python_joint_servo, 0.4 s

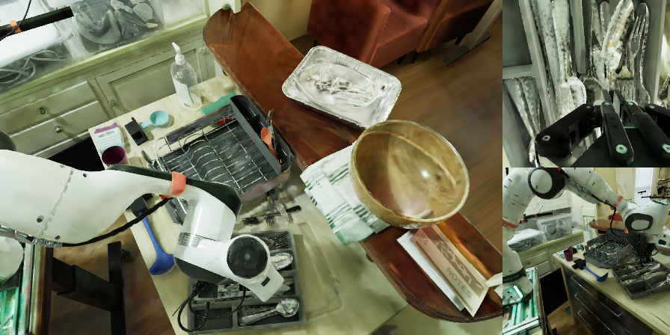R joints -18 44 -2 -85 16 126 -15, 675 -199 87, 1 21 -98, 26 94 20, 8. Camera 636 -406 960, 13 49 -86, 97 -25 1
arm.servo_j([-0.320, 0.769, -0.031, -1.477, 0.278, 2.192, -0.256])
arm.gripper.move(0.008)

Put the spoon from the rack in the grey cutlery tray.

arm.servo_j([-0.328, 0.807, -0.017, -1.459, 0.283, 2.243, -0.308])
arm.gripper.move(0.000)
